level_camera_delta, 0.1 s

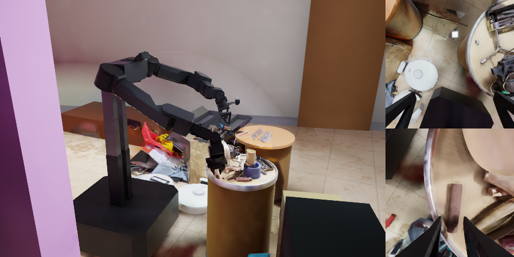R 128 841 1619, 7 95 30, 98 -12 17, 30. L 208 658 1962, 31 95 1, 3 0 -100, 99. Camera 869, 0 34 94, 100 0 0

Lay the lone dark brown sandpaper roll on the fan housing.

R503514499495501502501 L500500500500500500501
